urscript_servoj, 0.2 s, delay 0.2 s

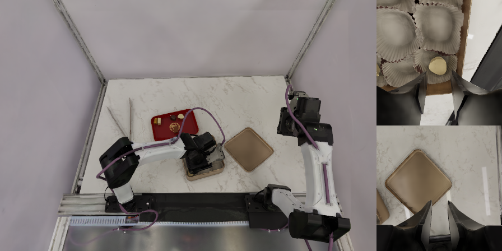R joints -9 58 67 -58 0 0, 247 -339 250, 66 -9 -75, -13 -99 0, 23. L joints -61 101 67 -44 7 14, 146 12 66, 0 -25 -97, -97 -23 7, 34. Camera -164 13 974, 51 3 -86, 0 -100 -3
servoj([-0.1484, 1.0151, 1.1740, -1.0063, 0.0049, 0.0015]) # right
rq_move(189) # right
servoj([-1.0709, 1.7584, 1.1709, -0.7607, 0.1205, 0.2481]) # left
rq_move(156) # left

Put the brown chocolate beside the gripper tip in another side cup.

rq_move(188) # right
servoj([-0.9582, 1.5605, 1.1128, -0.7280, 0.0924, 0.1785]) # left
rq_move(157) # left
